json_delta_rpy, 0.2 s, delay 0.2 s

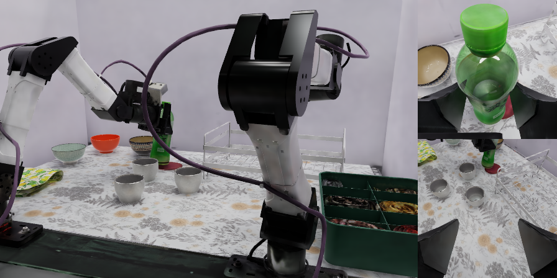R 278 -213 255, 57 81 -16, 82 -57 0, 86. L 545 144 134, 95 -21 -23, -24 -97 -8, 57. Camera -545 -325 374, 94 27 -23, 27 -96 0

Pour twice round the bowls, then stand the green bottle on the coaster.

{"left": {"position": {"x": 0.7, "y": 0.3, "z": -4.3}, "rotation": {"roll": 0.1, "pitch": 0.0, "yaw": 0.1}, "grip": 0.19}}
